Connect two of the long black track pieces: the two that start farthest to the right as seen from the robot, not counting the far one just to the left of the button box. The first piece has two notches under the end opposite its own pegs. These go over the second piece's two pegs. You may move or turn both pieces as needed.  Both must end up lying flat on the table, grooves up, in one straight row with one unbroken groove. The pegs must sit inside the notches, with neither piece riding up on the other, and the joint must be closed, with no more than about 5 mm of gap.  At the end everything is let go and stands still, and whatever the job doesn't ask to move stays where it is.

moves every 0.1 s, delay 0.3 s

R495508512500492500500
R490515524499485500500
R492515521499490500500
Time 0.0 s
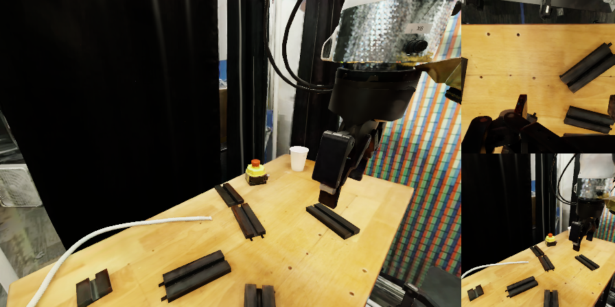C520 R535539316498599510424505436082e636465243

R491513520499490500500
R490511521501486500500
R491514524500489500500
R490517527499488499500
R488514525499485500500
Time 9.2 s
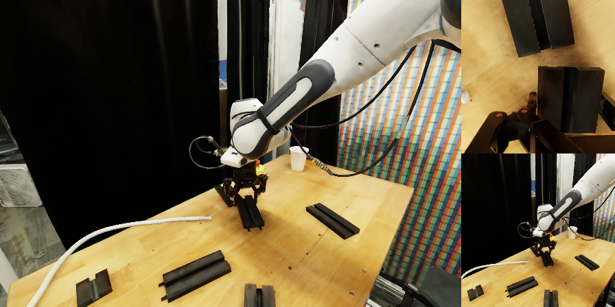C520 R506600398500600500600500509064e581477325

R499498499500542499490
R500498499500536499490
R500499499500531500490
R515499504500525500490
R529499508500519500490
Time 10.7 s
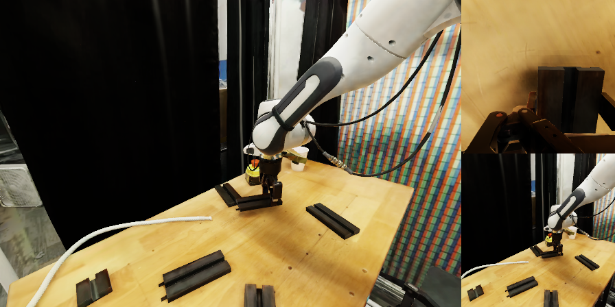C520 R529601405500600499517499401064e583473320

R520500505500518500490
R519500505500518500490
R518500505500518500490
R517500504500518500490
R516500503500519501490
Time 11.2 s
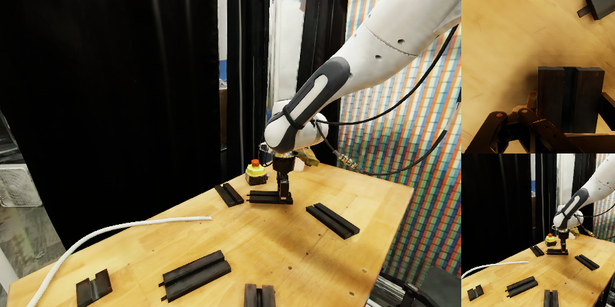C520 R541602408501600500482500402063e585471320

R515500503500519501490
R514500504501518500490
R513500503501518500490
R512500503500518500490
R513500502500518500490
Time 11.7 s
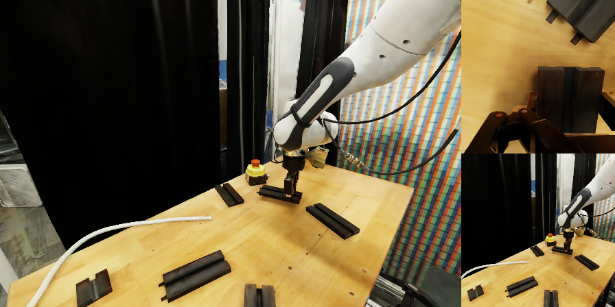C520 R550602411500600499449499414063e587471320

R512499503500518500490
R505500501500510500490
R504500501500509500490
R505500501500511500490
R508500502500512500490
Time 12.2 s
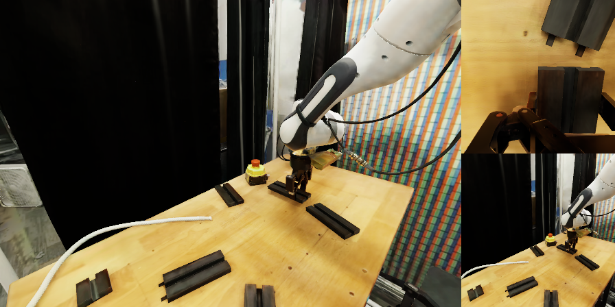C520 R557603413500600500424500435063e587471320

R507500501500512500490
R506500501500512500490
R505501501500512500490
R503501501500507500490
hold
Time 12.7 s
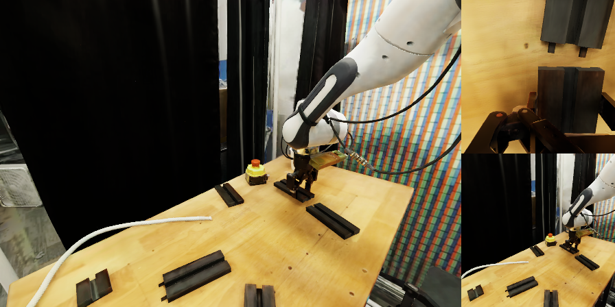C520 R560603414500600500412500452063e587471320

hold
hold
hold
hold
hold
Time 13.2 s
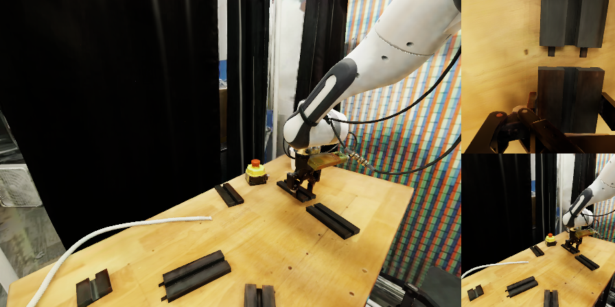C520 R561603414500600500409500459063e587471320

R501505496
R503509493500501500490
R503510492
R502507494
R501504495
R501503496
R501503498
R500503499
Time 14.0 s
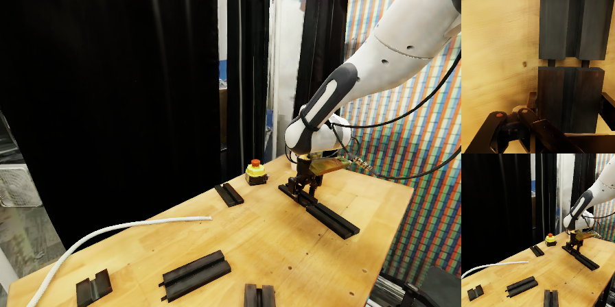C520 R562606411501600500408500460063e586471320

R500503499
R500504499
R501503496
R502503494
R502503494
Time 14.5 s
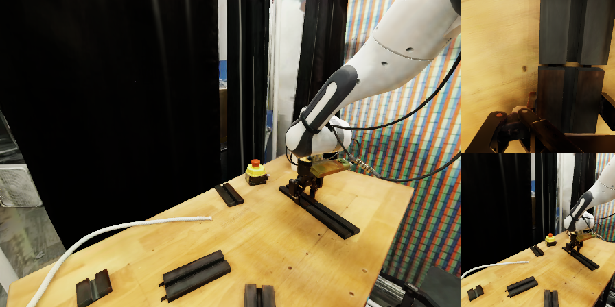C520 R562608411501600500408500460063e586471320

R502503494
R501503496
R501503496
R501503496
R501503496
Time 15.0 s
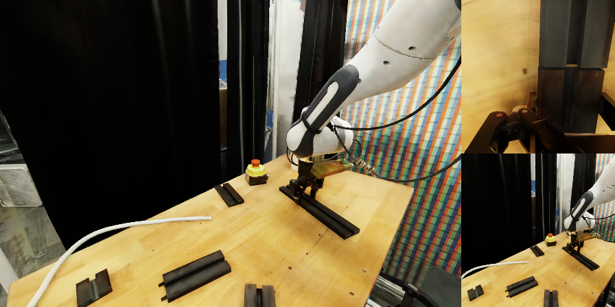C520 R563608410500600500408500460063e587471320

R501503496
R501503496
R500500498
R498498501
R499498501
R499499500
R500502499
R500503499
R500503499
R500503499
R501503496
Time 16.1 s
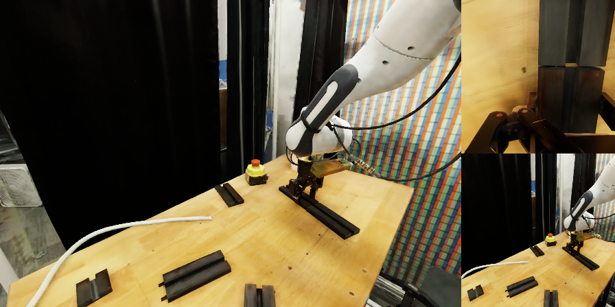C520 R562607410500600500408500460063e586471320

R502503493
R502503493
R502503494
R501503497
R501503497
R501503497
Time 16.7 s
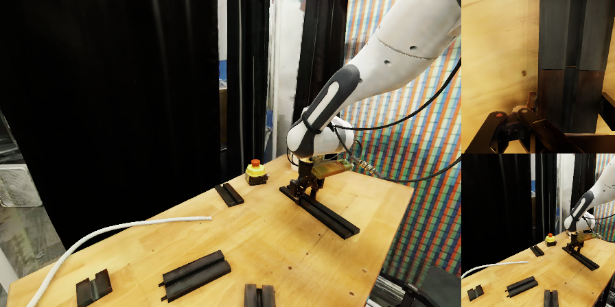C520 R563608410500600500408500460064e587470319

R501503497
R501503497
R501503497
R501502497499501500519
R501502497499501500519
R501501497499500500519
R500498500500500500513
R499484501500500500505
R500471500
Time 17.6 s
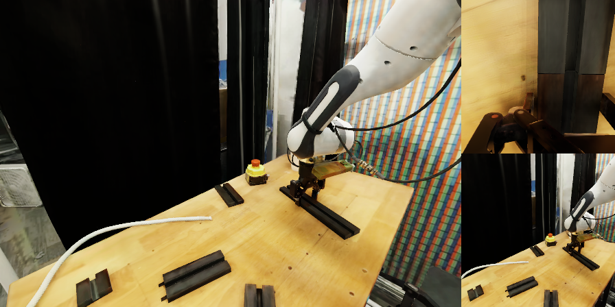C520 R563608409500600499408500461073e587470319

R501454499
R501449498
R501450499
R501453499
R502473500
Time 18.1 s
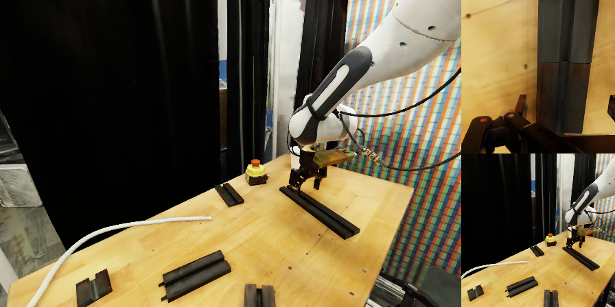C520 R563595409500600500408500460082e590466314

R501491499
R501504500
R500502501
R501497501
R501497500
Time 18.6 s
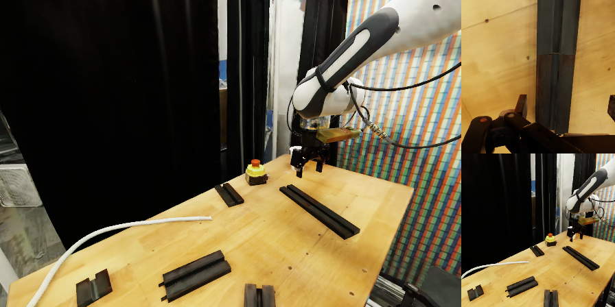C520 R563581409500600499408500460082e595462307

hold
hold
hold
hold
hold
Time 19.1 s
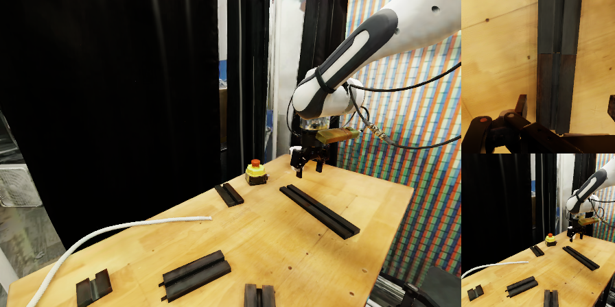C520 R563581409500600499408500461082e595462307

hold
hold
hold
hold
hold
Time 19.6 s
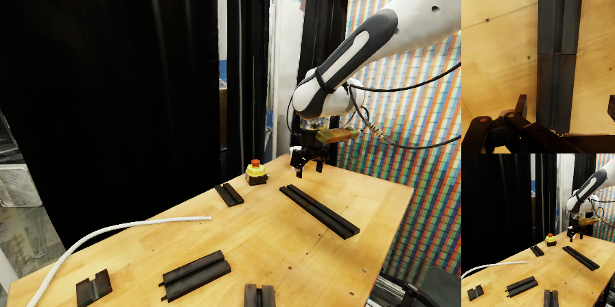C520 R563581409500600499408500461082e595462307

hold
hold
hold
hold
hold
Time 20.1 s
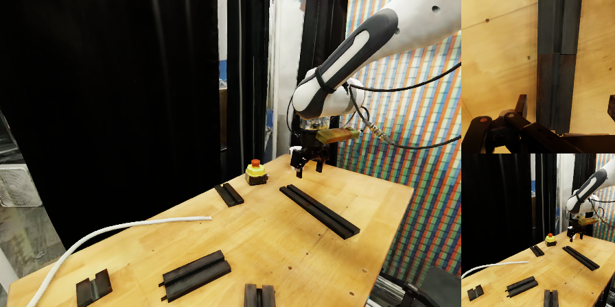C520 R563581409500600499408500461082e595462307

done
